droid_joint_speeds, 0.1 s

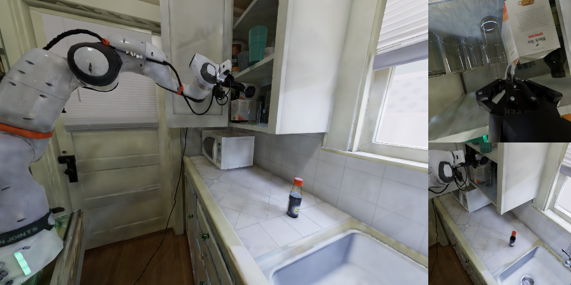R joints -7 27 1 -70 -33 167 48, 892 -76 560, 92 -21 -32, 29 93 24, 5. Camera 216 -617 415, 62 76 -19, 78 -63 1

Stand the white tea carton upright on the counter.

[0.00, 0.00, 0.00, 0.00, 0.00, 0.00, 0.00, 1.00]
